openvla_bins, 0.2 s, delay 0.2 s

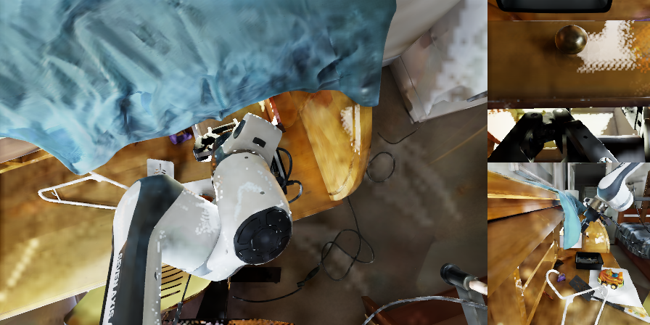R -44 -77 570, -19 -47 86, -95 31 -4, 49. Camera 773, 0 -10 -99

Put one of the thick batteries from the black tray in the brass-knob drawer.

128 125 133 128 129 128 28
